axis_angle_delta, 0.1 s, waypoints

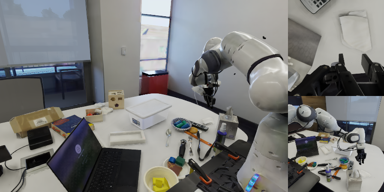R 515 -553 150, -15 -21 -97, 88 -47 -4, 35. Camera -77 576 662, 73 -59 -36, -62 -79 4

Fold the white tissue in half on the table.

position: -0.1 0.0 0.1; rotation: -0.31 -0.02 -0.95 0.8; gripper: 3.6
